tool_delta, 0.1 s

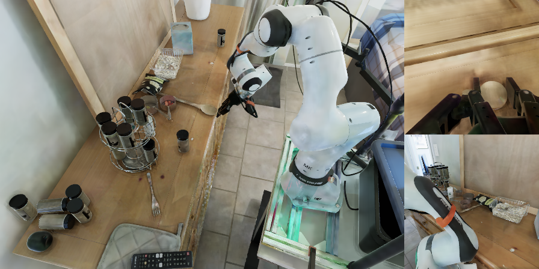R 86 974 966, -64 77 -7, -22 -26 -94, 36. Camera 1074, 0 77 64, 100 0 0

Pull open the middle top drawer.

R544499465502512499465
